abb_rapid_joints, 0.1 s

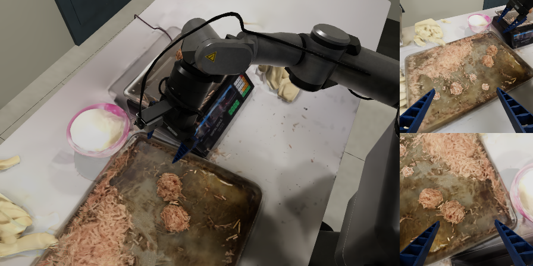R joints -102 -24 54 -44 86 -78 60, 520 91 153, 15 48 -87, 96 -29 0, 92. L joints 44 59 90 -122 -56 -81 -68, 243 414 269, 75 -31 -58, -37 -93 1, 101. Camera 288 341 770, 24 -46 -86, -87 -48 2
T_ROB_R: MoveAbsJ [-101.9,-23.8,54.3,-44.0,86.3,-77.7,60.3], vmax, fine, tool0;
T_ROB_R: g_MoveTo 91.7;
T_ROB_L: MoveAbsJ [44.2,58.6,89.6,-121.8,-56.3,-81.1,-68.0], vmax, fine, tool0;
T_ROB_L: g_MoveTo 101.0;

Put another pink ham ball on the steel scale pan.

T_ROB_R: MoveAbsJ [-102.5,-20.5,54.6,-45.6,84.5,-78.3,58.1], vmax, fine, tool0;
T_ROB_R: g_MoveTo 92.2;
